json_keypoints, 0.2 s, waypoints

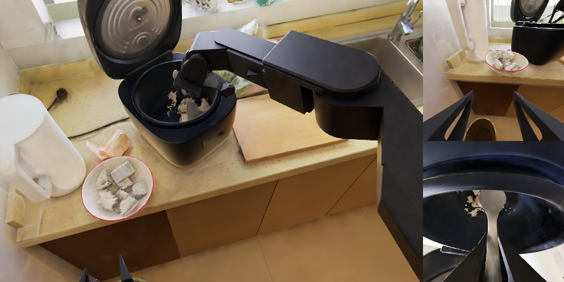R 659 -8 187, 25 27 -93, -84 54 -7, 16. L 307 253 89, 97 7 -24, 7 -100 0, 70. Camera 113 71 773, 54 -15 -83, -27 -96 0
{"right": {"points": [628.9, -40.8, 298.2, 674.6, -18.0, 188.1, 644.1, 1.5, 185.5]}, "left": {"points": [190.6, 244.4, 118.4, 310.0, 207.5, 89.3, 303.7, 297.7, 89.6]}}

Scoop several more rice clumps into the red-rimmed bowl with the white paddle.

{"right": {"points": [627.8, -22.5, 298.2, 665.7, 5.5, 187.4, 649.2, 16.8, 186.5]}, "left": {"points": [190.5, 244.4, 118.4, 309.8, 207.6, 89.3, 303.5, 297.8, 89.6]}}
